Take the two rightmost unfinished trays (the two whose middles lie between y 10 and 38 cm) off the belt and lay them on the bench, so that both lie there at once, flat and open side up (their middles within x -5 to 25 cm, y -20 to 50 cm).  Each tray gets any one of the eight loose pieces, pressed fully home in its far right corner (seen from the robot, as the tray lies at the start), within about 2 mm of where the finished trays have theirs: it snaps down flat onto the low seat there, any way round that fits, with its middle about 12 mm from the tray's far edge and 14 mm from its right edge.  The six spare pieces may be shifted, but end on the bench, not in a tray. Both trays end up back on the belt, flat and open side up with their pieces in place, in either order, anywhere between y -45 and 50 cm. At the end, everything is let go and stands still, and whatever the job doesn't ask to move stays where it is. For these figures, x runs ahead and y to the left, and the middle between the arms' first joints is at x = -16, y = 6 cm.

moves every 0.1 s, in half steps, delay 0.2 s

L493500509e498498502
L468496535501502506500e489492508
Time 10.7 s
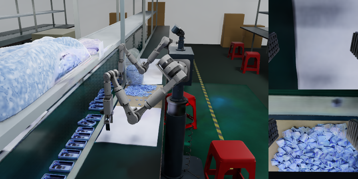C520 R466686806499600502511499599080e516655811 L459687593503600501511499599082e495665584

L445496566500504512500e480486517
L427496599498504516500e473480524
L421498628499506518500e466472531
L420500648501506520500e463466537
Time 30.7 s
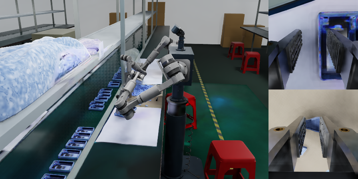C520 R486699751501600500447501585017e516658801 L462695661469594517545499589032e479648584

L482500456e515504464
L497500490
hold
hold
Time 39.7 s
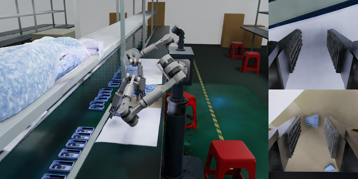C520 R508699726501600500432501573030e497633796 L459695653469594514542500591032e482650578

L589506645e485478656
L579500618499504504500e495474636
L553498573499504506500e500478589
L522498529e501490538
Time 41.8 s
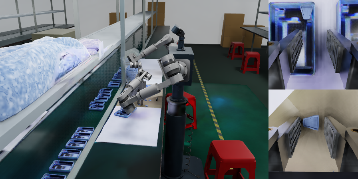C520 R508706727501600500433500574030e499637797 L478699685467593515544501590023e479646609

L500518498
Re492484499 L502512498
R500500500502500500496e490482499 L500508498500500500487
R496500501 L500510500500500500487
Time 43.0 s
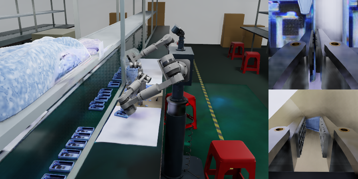C520 R509705726502600500432501573017e497634797 L478703685468594515544501590002e480647608

R498484500 L502488500
R498478500 L502476502
R498474500 L501472504
R500474500 L501472504
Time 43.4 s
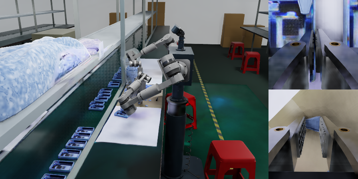C520 R508702726502600500432501573017e495630797 L478701684468594514544501590002e480647608

R500486500e490478499 L500484502
R498496498e494484501 L500494502
hold
hold
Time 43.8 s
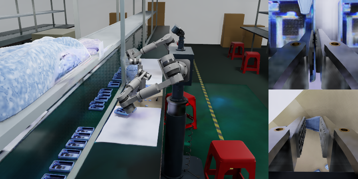C520 R508698726502600500432501573017e494627796 L478698685468594514544501590002e479645609

hold
L482500499500496500499e499500496
L434500493500490500499e495502478
L374502477502482500499e492502457
L325502449502474500499e490502439
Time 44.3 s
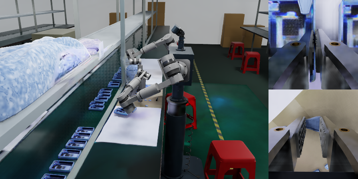C520 R508698726502600500432501573017e494627796 L473697685468594514542501591002e478645607

L299504417500470500499e490500431
L297508391500470500499e492498428
L321510373500474500499e495500432
L362510382500478500499e499500446
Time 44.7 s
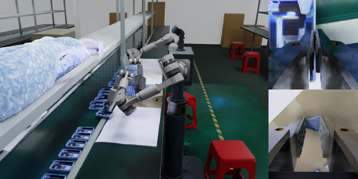C520 R508698726502600500432501573017e494627796 L434698670465594508524501597002e477645596

L418506420500486500499e499498466
L469502466e500498488
L495502495
hold
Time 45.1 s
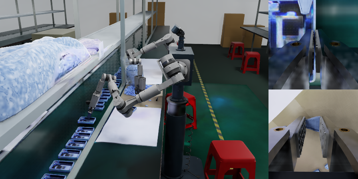C520 R508698726502600500432501573017e494627796 L414700652464593504513501599002e476645587

hold
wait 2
R496500499500498500500e500498498
R485500492500494500500e497496494
R468502484500488502500e494492489
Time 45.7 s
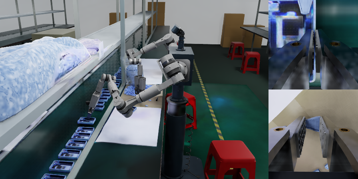C520 R508698726502600501432501573017e493627796 L414700652465593504513501599002e476645587

R453502478500482502500e494488483
R440500474502478500500e491484481
R434498473500478500500e491482477
R432498473500478500500e491482479
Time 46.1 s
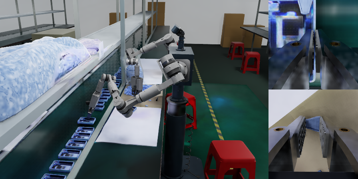C520 R498699723501600502423500564017e492624794 L414700652465593504514501599002e476645587

R432498477500478500500e491482479
R438498478500480500500e493482481
R447498485500482500500e494484483
R460496489500486500500e496488488
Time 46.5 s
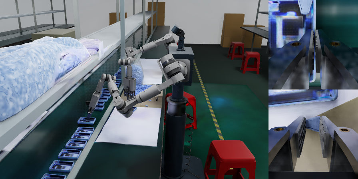C520 R484699718501600501413500550017e490621790 L414700652465593504514501599002e476645587

R475496493500492500500e497494492
R492500497e500498498
hold
hold
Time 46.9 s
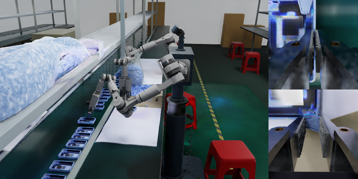C520 R479698716501600501410501543017e490619787 L414700652465593504514501599002e476645587

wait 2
R499504494e501502496
R498510484e502506486
R500512482e502506484
R501508490e501504492
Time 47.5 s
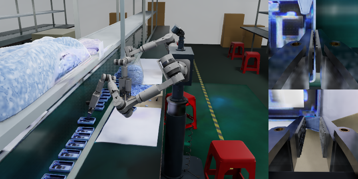C520 R479699715501600501410501543017e490619786 L414700652465593504514501599002e476645587

hold
hold
hold
hold
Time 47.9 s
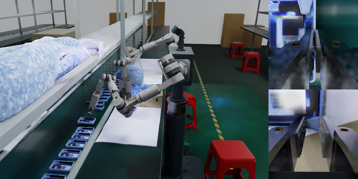C520 R479700713501600501410501543017e490620785 L414700652465593504514501599002e477645587

R497500496 L500512498
R497502494 L500522498
R497504494 L502528498
R497504496 L502520500
R499502496 L502512500
R499502496498500500505 L500504500498498500514
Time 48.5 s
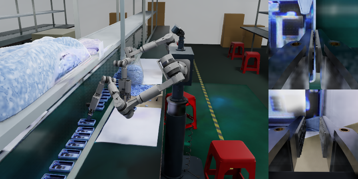C520 R478701712501600501410501543017e490620784 L414704652465593504514501599002e478647587

R500500498498500500505 L500502498498498500512
R500496500500500500511 L500500500500500500518
R500492500500500500509 L500498500500500500510
R497490494 L500494500500500500509
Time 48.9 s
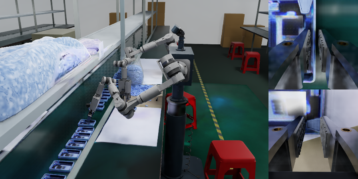C520 R478701712501600500410501543021e490620783 L414705652464593503513502599014e478647587

R495488491500500500495 L498490502500500500505
R497494494500500500480 L498490500500500500505
R500500498500500500481 L500492498
R500508500500500500486 L500494498500500500505
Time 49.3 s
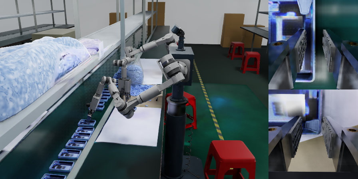C520 R477699711501600500410501543015e490619783 L414704653464593503513502599022e478647587

R500512502 L500494500
R500514502 L500494500500500500505
R500516500 L500494500
R500512500
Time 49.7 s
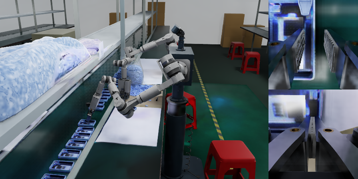C520 R477700711501600500410501543000e490620783 L414703653465593503513502599025e477646588

R500510500 L498496500
R500510500 L500496500
R500502500 L500496500500500500505
R500494500 L500496500500500500505
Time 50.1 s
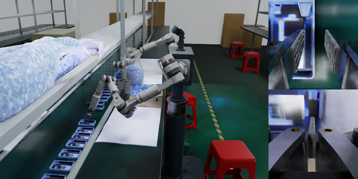C520 R477703711501600500410501543000e490621783 L414702653465593503513502599027e477646588

R500490500
R500490500
R500492500 L500498500
R498494500
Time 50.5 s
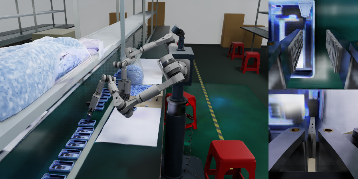C520 R477702711501600500410501543000e490621782 L414701653465593503514502599030e477646588

R498494500 L500498500
R500494500
R500486500500500500532 L500488500
R500478500500500500532 L500476500
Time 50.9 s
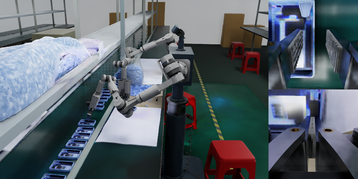C520 R477701710501600500410501543000e490620782 L414701653465593503513502599030e476645588

R498484500500500500528 L498484500
R498494500500500500510 L498494500
hold
hold
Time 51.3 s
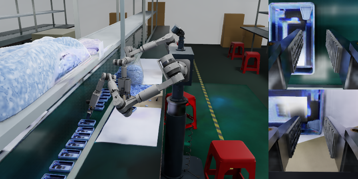C520 R477698710501600500409501542030e490619783 L414698653464593503514502599030e476645588

hold
R501500510e499500510
R505496534e499500536
R511492565498502502500e502500572
R519492594e506496604
R532492615498502500500e515492621
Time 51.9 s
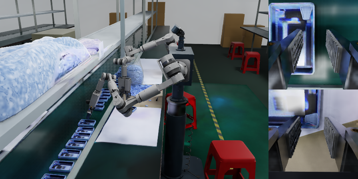C520 R478696717500600499410501543030e490618791 L414698653464593503514502599030e476644588

R546490625e524488628
R556490626e531484621
R558490613504500499500e533480605
R551492590e529482577
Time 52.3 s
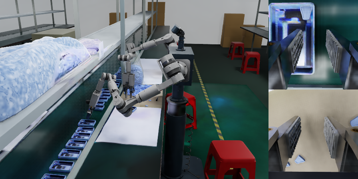C520 R488694741500600498410501543030e494616813 L414698653464593503514502599030e476644588

R534496554504500499500e518488546
R513500522e506496517
R503500504
hold
